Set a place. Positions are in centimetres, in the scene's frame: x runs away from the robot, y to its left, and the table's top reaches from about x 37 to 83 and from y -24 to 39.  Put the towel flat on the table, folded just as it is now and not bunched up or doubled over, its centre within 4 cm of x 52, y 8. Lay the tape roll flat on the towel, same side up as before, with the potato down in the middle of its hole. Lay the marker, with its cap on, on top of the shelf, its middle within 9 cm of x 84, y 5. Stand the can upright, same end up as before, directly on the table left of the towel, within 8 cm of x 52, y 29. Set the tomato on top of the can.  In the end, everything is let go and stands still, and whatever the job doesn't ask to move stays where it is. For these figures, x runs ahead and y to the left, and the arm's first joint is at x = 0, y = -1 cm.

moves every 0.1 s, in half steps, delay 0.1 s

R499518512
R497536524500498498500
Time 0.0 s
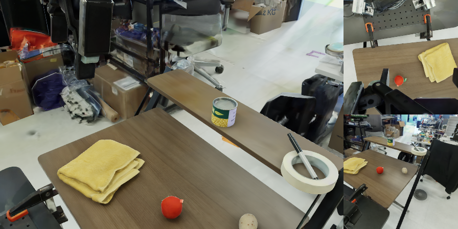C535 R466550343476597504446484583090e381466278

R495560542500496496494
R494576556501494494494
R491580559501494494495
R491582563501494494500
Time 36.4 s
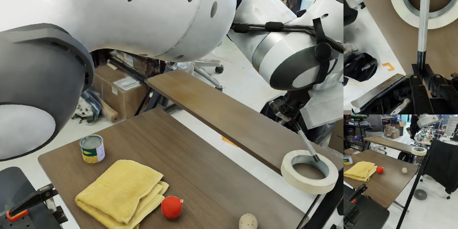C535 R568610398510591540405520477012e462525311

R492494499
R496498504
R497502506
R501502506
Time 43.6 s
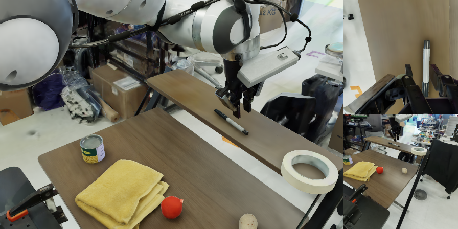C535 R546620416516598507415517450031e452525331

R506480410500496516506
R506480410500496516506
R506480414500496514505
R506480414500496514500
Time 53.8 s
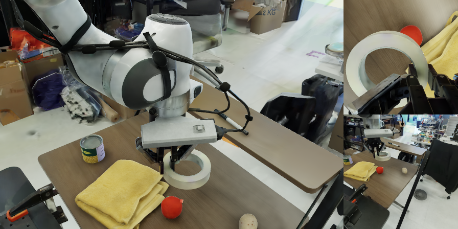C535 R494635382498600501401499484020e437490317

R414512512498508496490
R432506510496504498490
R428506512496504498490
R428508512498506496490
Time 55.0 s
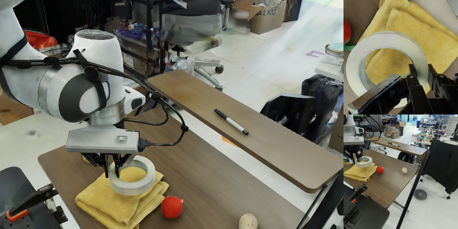C535 R462643387498600501400498501020e428487326

R481530504498496496490
R487534507
R489536509
R491536511498494496490
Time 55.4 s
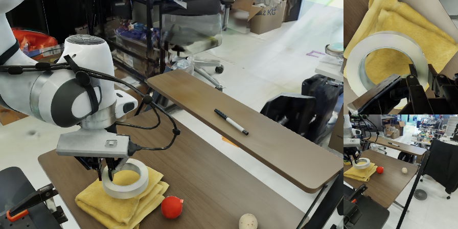C535 R459645387499600500400499502020e427488327

R490534513498494496490
R490532513498494496490
R490530513498494498490
R492528513498494498490
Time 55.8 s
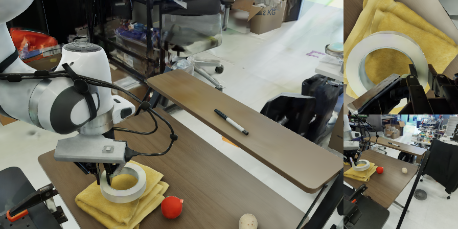C535 R458649387499600500400499503020e427490330

R496522514498494498490
R498518514498494498490
R500514514498492496490
R502512514500492496490
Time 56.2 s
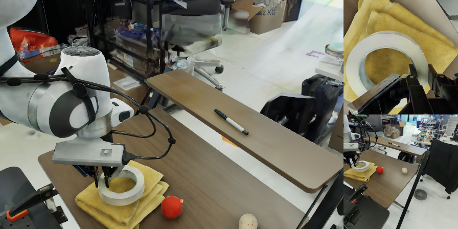C535 R457650386499600500400499503020e428491331

R502512514500492496490
R500512514498494498490
R501512512
R503510512
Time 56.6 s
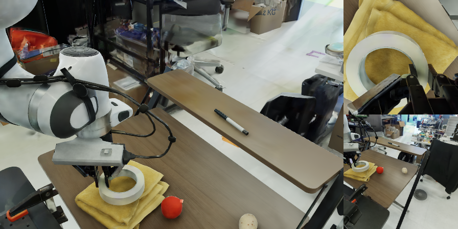C535 R457651387500600500400500501020e428491331

R503506508
R504504502
R504500498
hold
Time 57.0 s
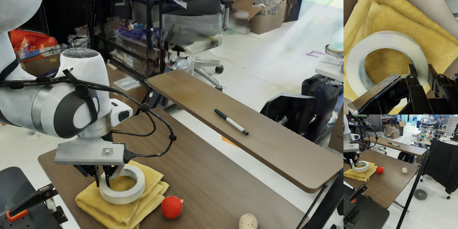C535 R457652389500600500400500500020e428493333

R500496498
R498496498
R496496496
R496496498
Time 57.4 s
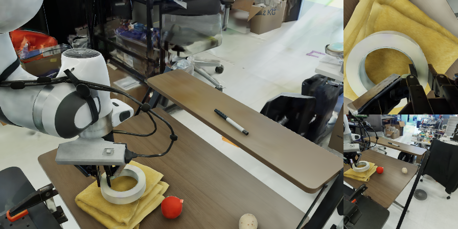C535 R457652389500600500400500500020e428493333

R498496498
R498496500
R498496500
R498496500
R498496500
R498496500
R498496500
R498496500
R498496500
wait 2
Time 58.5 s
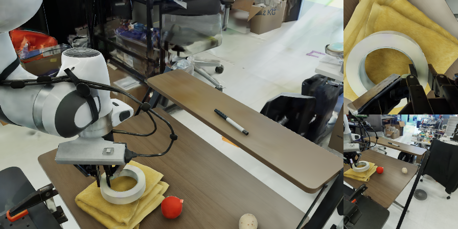C535 R457652389500600500400500500020e428493333

R500506500
R502516502
R502516502
R502518502
R502520502500500500522
R502520502500500500522
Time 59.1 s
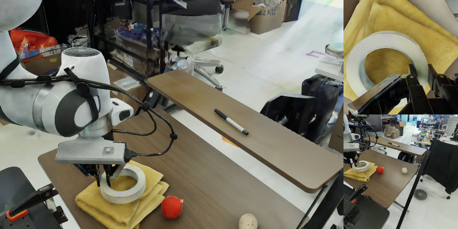C535 R457652389500600500400500500020e428493332

R502518502500500500522
R502518502500498500514
R498494498
R497470494
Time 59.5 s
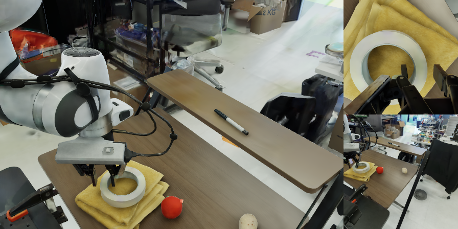C535 R457652389500600499400500500042e428492332

R514438485502500500500
R531408475502502500500
R556420464500504500500
R575442456500506500500
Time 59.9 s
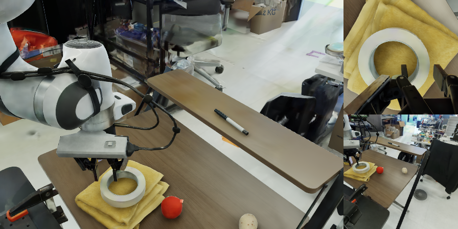C535 R462645388501600500400501502042e428489329

R582472455
R560492467502502504500
R563504473502502504505
R571506480502504504505
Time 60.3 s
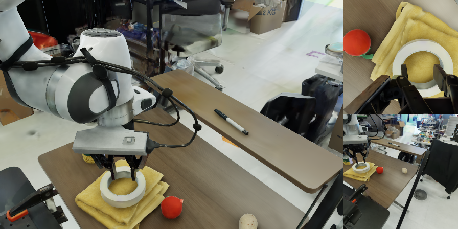C535 R472641382502600499400502506043e429487323

R583510481502504504500
R572514488502504504500
R576518486502504504500
R580520485504504504500
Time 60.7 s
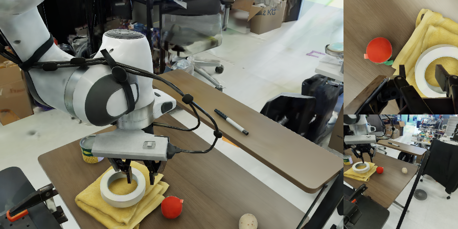C535 R484640378502600499401502510047e433488321

R591520482504504504500
R578518485
R580518483502502504500
R584518485502504504500
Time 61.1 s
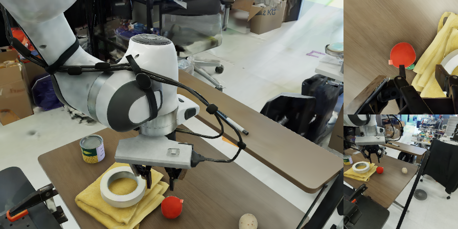C535 R495641375502600499401502514047e438492319

R592518484502504504500
R578518489
R580520487504502504506
R584520485504504504506
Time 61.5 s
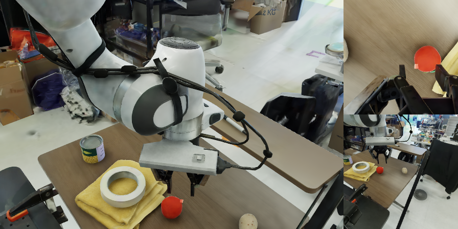C535 R506642372502600499401502517048e442495318

R593520482504504504505
R580518487
R582520487504502502500
R586520488504504502500
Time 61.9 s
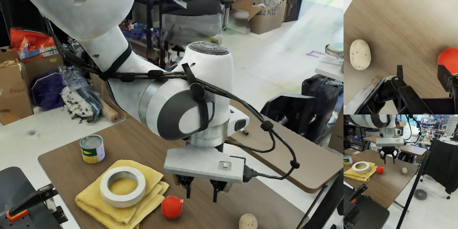C535 R518643368502600498402502521054e447500317

R592520486504504504500
R580520489504502504500
R576520490504502504505
R565520493
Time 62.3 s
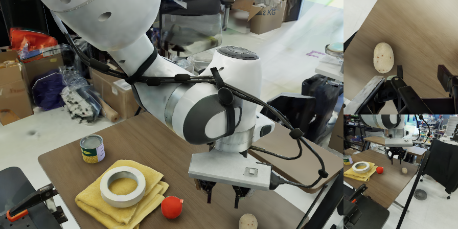C535 R528643365501600498403502524054e450504316

R559518495504500502500
R551518498
R545516497506500503500
R536514498506498503500
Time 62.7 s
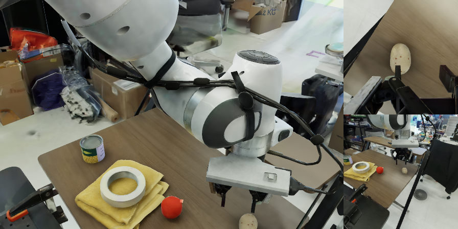C535 R536644364501600498404502527058e453509316

R532514500506498503500
R528512499504498502500
R528512501504498504500
R526512499504498504500
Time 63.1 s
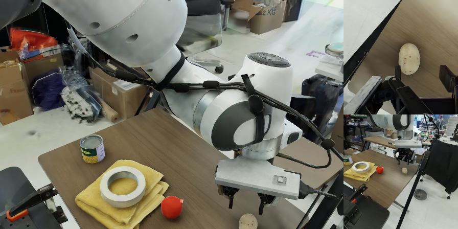C535 R540645363501600498404502528058e455511315

R524512501506498503500
R518512502506496503500
R512512501506496503500
R510512503506496503500
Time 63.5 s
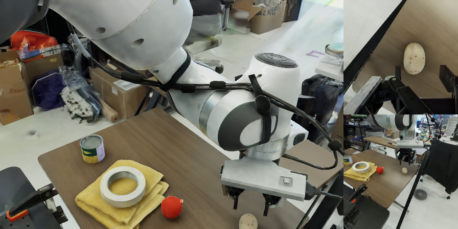C535 R542645362501600498404502529058e455513315

R507510505504496502500
R507510505504496502500
R506510503504496502500
R504508500
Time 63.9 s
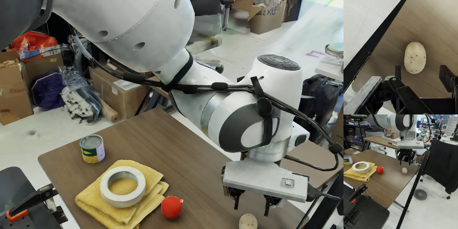C535 R542646363501600499404501528058e456513315

R502504500
hold
hold
hold
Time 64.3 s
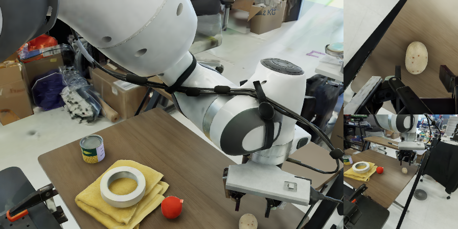C535 R543647363500600500404500527058e457515315

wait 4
R498528500500504500500
R498558500500506500500
R500564500500508500500
R506570503500508498500
R513568506500506496500
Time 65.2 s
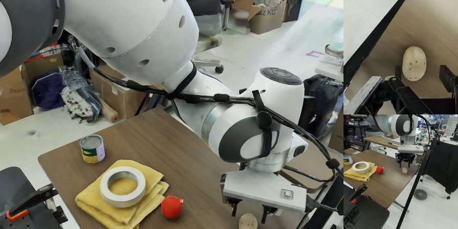C535 R541653362497600500404498528058e458518316

R515554508501506494500
R515542510501506494500
R515528510501506494500
R515518510501504494500
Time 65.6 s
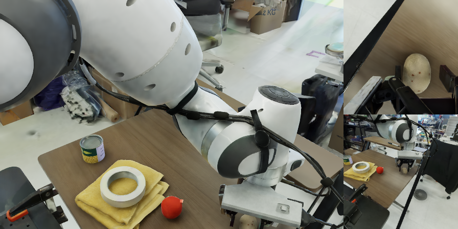C535 R541660362497600500404497528058e459523316

R515510508501504494500
R513506508501504494500
R511506507501504494500
R511504507501504494500
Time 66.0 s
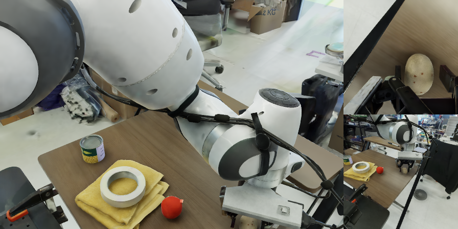C535 R542660362497600500404497528058e459524317

R509504507499504494460
R507504505499504494460
R506502505498504496460
R504500502498502498460
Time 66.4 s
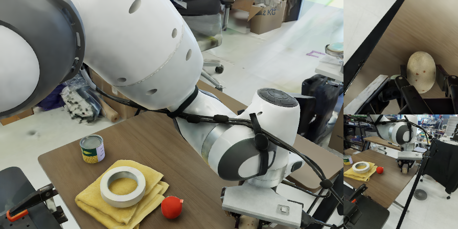C535 R543661363499600500404499530035e459524317

R502500500500502500465
R502500498500500500469
R500500496500500500469
R500498496500500500469
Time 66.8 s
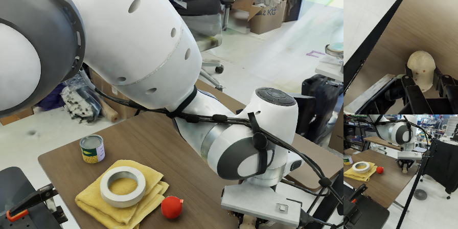C535 R543661363500600500405500530031e459524318

R498478496
R496456498
R494416495
R489380493
R481394490
R469422486497500506490
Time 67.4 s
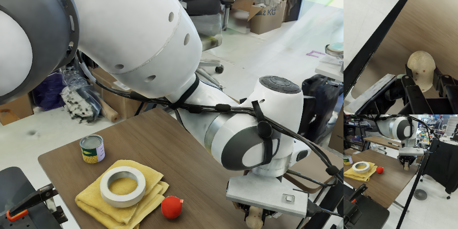C535 R547651364503600501405503530031e458520317

R461456486497500508490
R461482486499500508490
R463490488499500508490
R467490488499500506490
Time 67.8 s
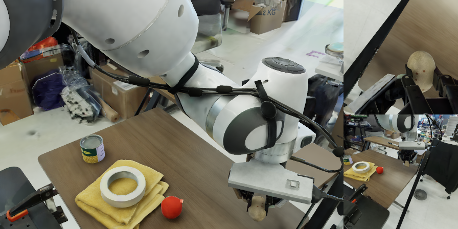C535 R546647364502600500405502530031e456516317

R473486491
R481484494
R488488497
R494494499
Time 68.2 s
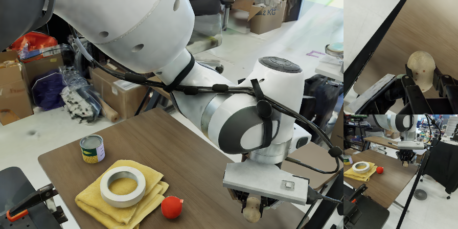C535 R542645362501600500405501530031e455513316

hold
R502506502
R504506504
R504506504
